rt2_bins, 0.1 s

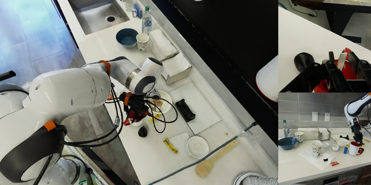R 386 -65 128, -56 -5 -83, -10 100 0, 28. Camera 224 -262 927, 34 29 -89, 65 -76 0

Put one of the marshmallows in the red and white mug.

0 132 128 134 128 127 129 171
